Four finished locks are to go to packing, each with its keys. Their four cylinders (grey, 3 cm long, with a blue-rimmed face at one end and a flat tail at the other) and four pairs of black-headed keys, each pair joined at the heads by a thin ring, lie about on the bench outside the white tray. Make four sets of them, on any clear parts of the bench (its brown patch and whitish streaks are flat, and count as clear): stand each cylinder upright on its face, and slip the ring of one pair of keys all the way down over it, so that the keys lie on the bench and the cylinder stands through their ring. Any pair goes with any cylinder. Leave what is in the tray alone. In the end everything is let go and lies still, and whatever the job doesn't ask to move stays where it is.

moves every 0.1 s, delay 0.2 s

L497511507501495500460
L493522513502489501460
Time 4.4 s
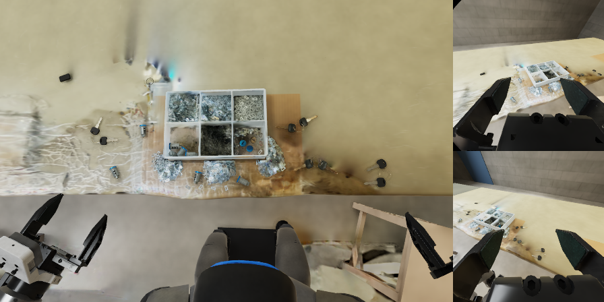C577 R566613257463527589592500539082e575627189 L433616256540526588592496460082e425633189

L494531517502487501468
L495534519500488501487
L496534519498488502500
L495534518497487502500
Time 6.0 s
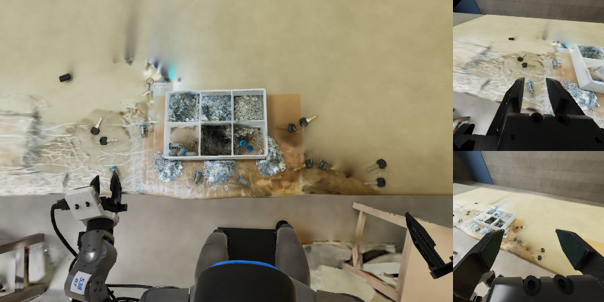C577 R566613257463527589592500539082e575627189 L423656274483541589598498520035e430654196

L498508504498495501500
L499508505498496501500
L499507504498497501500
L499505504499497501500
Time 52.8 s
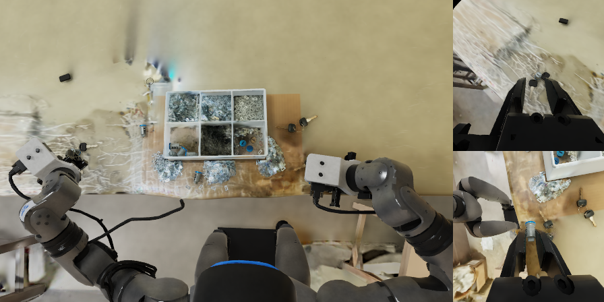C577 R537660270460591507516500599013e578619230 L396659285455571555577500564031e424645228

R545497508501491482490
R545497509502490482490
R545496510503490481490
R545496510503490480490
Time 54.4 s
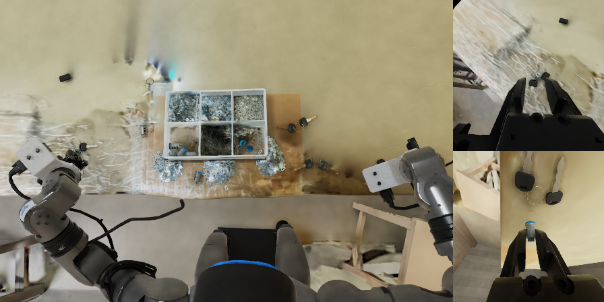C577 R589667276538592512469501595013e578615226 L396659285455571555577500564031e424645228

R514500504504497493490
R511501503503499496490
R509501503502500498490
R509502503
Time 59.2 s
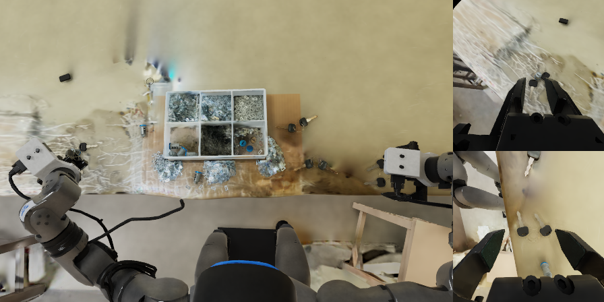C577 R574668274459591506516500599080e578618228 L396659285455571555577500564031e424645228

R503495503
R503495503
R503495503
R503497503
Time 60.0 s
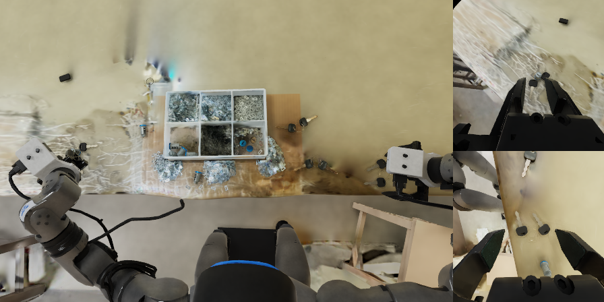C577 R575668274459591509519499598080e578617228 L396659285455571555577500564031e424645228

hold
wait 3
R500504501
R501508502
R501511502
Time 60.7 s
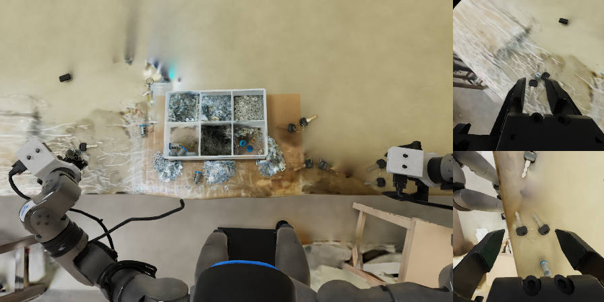C577 R575667274458590509519499598080e578617228 L396659285455571555577500564031e424645228

R502512501499499499500
R502511500
R502511500
R502511500
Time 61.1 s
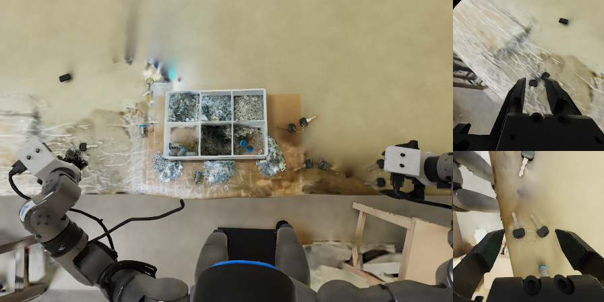C577 R574670275458590510518498598080e578619229 L396659285455571555577500564031e424645228

R502509499
R502505499
R502503498
R502503498
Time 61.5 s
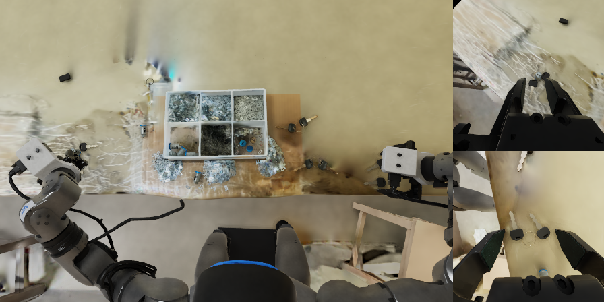C577 R574672276458590510518498598080e578620229 L396659285455571555577500564031e424645228

R501503499
R501503498
R501503499
R501502499
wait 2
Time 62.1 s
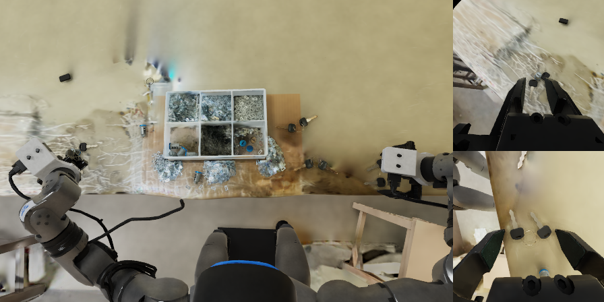C577 R575673275458590509518498598080e578620229 L396659285455571555577500564031e424645228

hold
R500501499499500500460
R500501499499500500460
R500501499499500500460
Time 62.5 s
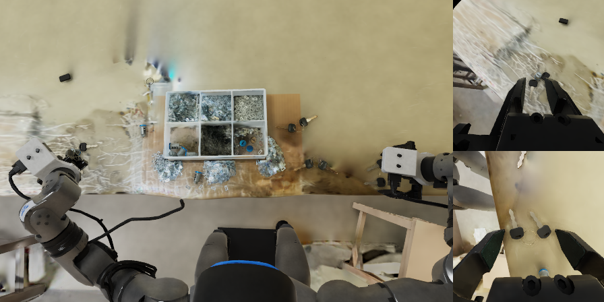C577 R575673275459591509518498598073e578620229 L396659285455571555577500564031e424645228

R499501500500500500460
R500501500500500500460
R499501500500500500460
R499501499
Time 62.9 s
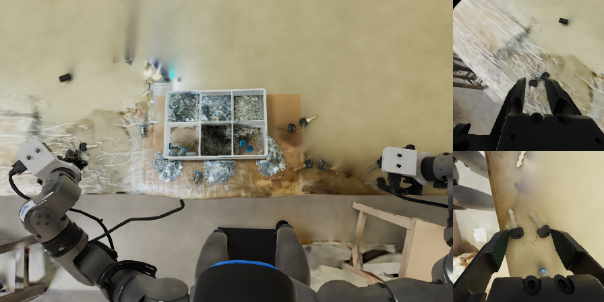C577 R575673275459591509518498598064e578620230 L396659285455571555577500564031e424645228

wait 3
R502489500
R503478500
R507465503500507500490
R512459506502515500490
R514461507502520501490
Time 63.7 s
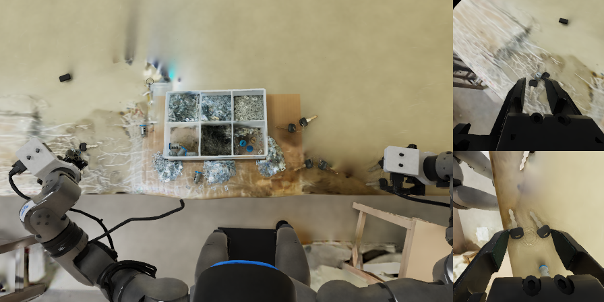C577 R576669275459591508519500598064e578619229 L396659285455571555577500564031e424645228

R514465507501521502490
R516476508501523502490
R521485507501524501490
R522499507501524500490
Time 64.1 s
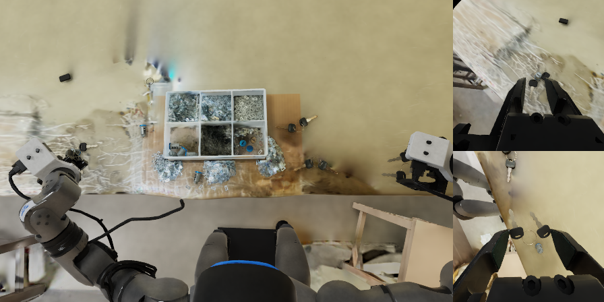C577 R581658277462591517540500592064e578615228 L396659285455571555577500564031e424645228

R520504508502522499490
R513506506502515500490
R509507504501513501490
R508507505502512501490
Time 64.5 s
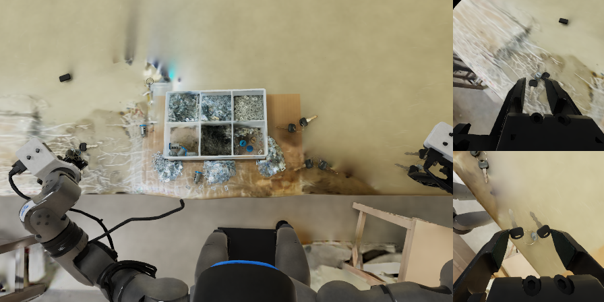C577 R588658279469591526563499577064e578614228 L396659285455571555577500564031e424645228

R507506504501512501490
R506505504501510501490
R503502503501507501490
R502503502501504501490
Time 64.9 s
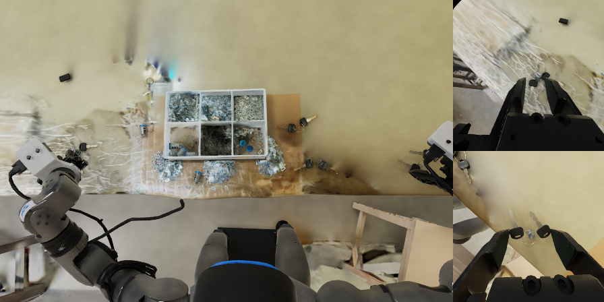C577 R591661280473591530574499568064e578615228 L396659285455571555577500564031e424645228

R502504502
R502505502
R502503502
R501500502
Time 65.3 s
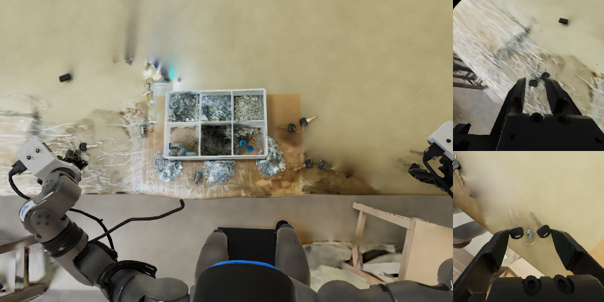C577 R592663280474591531577500564064e578616229 L396659285455571555577500564031e424645228

R500499502
R500498502
R500498502
R500498501
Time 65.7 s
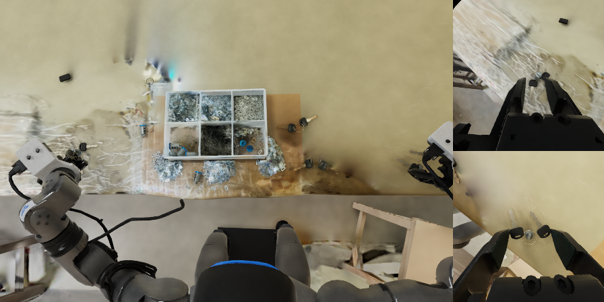C577 R593664280474591531577500564064e578617229 L396659285455571555577500564031e424645228

R499498501
R499498501
hold
hold
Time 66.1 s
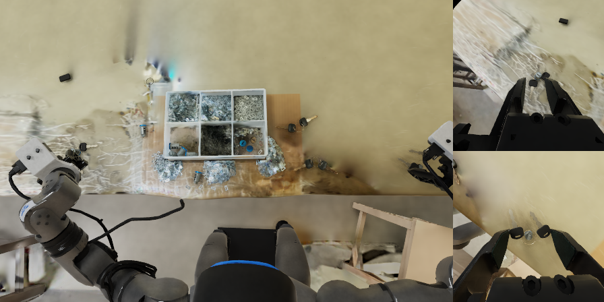C577 R592664281474591532577500564064e578617229 L396659285455571555577500564031e424645228

hold
R501500499
R502502497
R502505497
R501508498
R500509500
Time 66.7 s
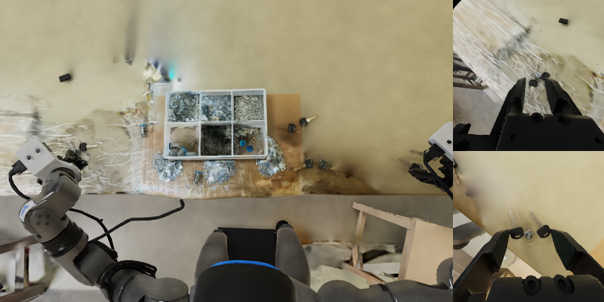C577 R593664280474591532577499564064e578617229 L396659285455571555577500564031e424645228

R499510500
R499510500
R499510500
R499507500
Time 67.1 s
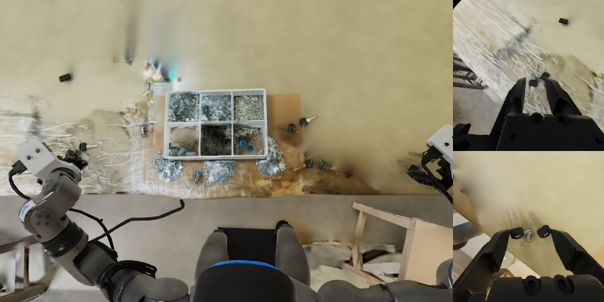C577 R593667280474591533577499564064e578617229 L396659285455571555577500564031e424645228

R500508500
R500509499
R500508499
R500508500
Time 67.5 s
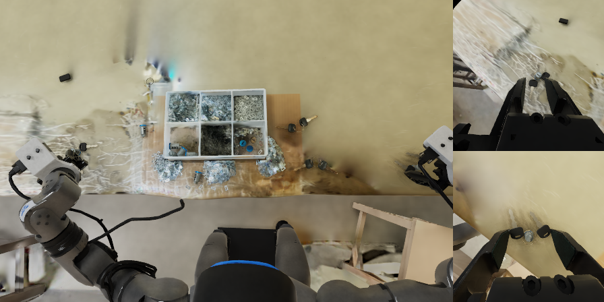C577 R593669280474591533577499564064e578618229 L396659285455571555577500564031e424645228

R499509500
R500508500
R501507499
R501508500
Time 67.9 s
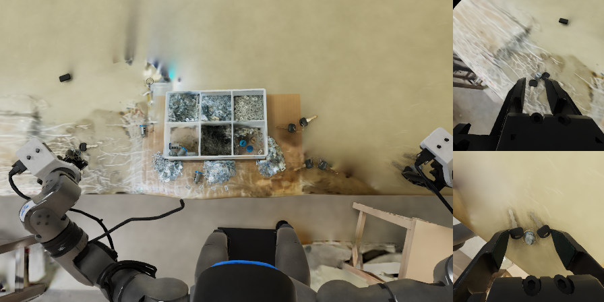C577 R593671280474591533577499564064e578619229 L396659285455571555577500564031e424645228

R500506499
R500504499
R500502499
R500502499
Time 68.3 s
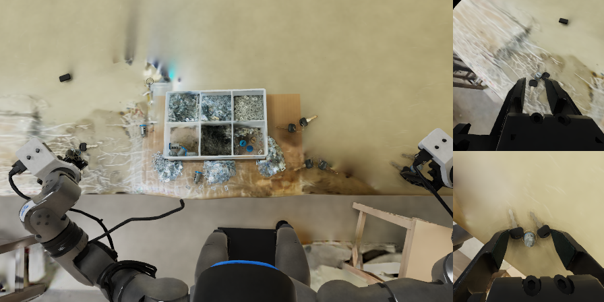C577 R593673280474591533577499564064e578620229 L396659285455571555577500564031e424645228

R500502498
R500502498
R500502499
R500502499
R501502499
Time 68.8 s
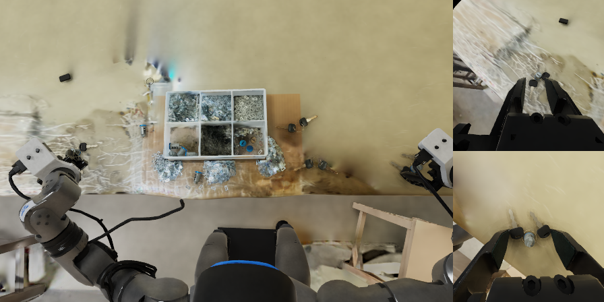C577 R593673280474591533577499564064e578620229 L396659285455571555577500564031e424645228

R501502499
R500500500
hold
hold
hold
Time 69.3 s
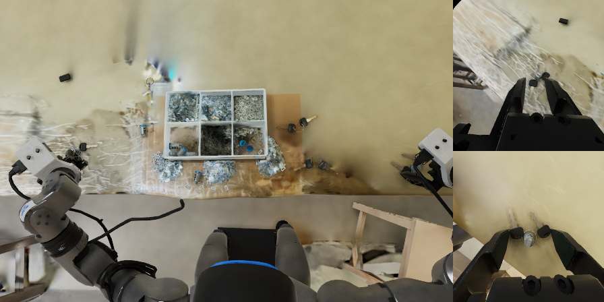C577 R593673280474591533577499564064e578620229 L396659285455571555577500564031e424645228

R500500500500500500517 L510494505502507501500
R500500500501499500517 L520487510504513503500
R500499500501500500514 L529484514506519503500
R500497500 L532484516506520503500
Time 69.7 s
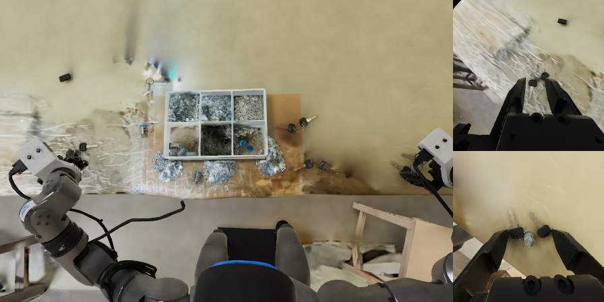C577 R593673280474591533577499564072e578620229 L397658285456570557579500561031e424645228

R501490501 L534493516506520503500e498500494
R501483502 L535503516506520503500e500506492
R502477503 L534509516506518503500
R504475502 L534507517507517502500
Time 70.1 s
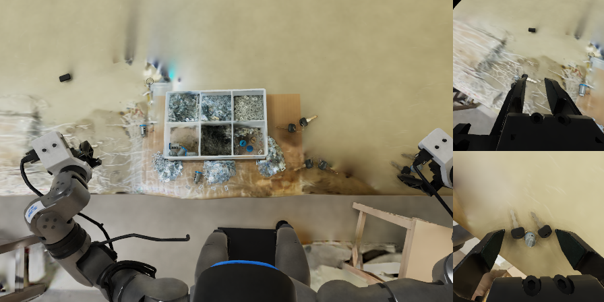C577 R592672280473591532577500564080e578620229 L409654290470564570592499540031e424645228

R505472506503506501500 L533510516506516502500
R506469511506512503500 L532511515506516503500
R507471514508516504500 L532511515506515502500e502507494
R507476516508517504500 L532509515507515502500e502506494
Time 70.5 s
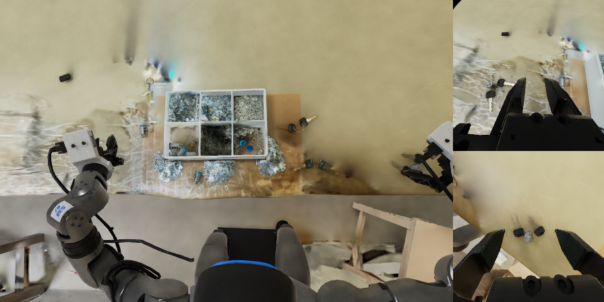C577 R593664282474590535579500561080e578617230 L421658296485558580598498519031e425649227

R505484512506511503500 L522505511505510501500
R503492513507511503500 L519504510506510501500
R502499513507511503500 L519507509506511500500
R500500514507510503500 L517507508506510500500
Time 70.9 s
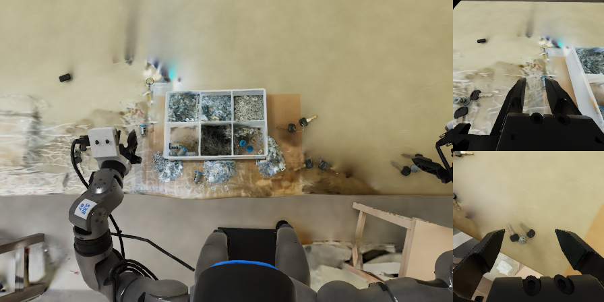C577 R595658286478587544589499547080e577616231 L431661300498553585600499503031e426651225

R500500515508510503500 L511505507504506500500
R501501515508510503500 L507504505502502500500
R500500514507509503500 L504504503
R499498511506505502500 L502502502
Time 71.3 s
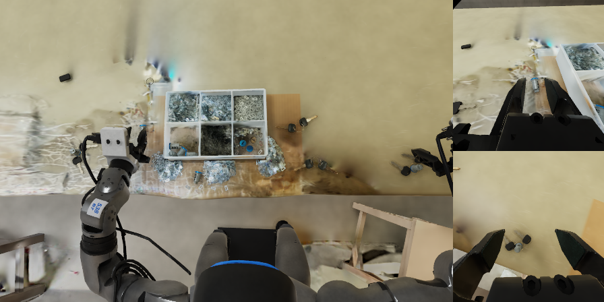C577 R597659289483584552594498534080e577617231 L436663302507548587600500493031e426653224

R500498509505505501500
R500498510505506501500
R499498511506506502500 L500498501
R499499511506506502500 L500498501
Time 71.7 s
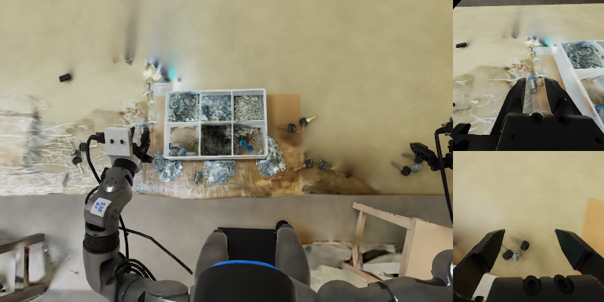C577 R598661292487581557597498525080e577618231 L437665302507549587600499492031e427653224

R499498510506505502500 L500498501
R498496508505503502500 L499498501
R498495505503501501500
R498495504
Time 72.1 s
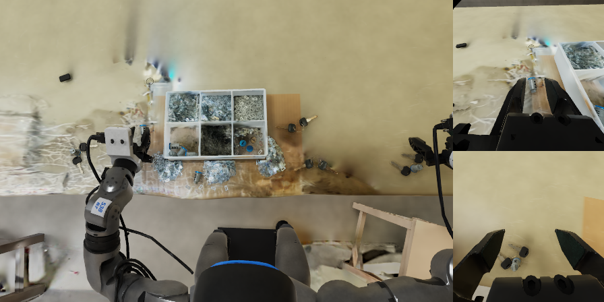C577 R598662295491579561598498517080e577619231 L437664302507548587600499492031e427654224

R498496504
R498495504
R499495503
R499496503
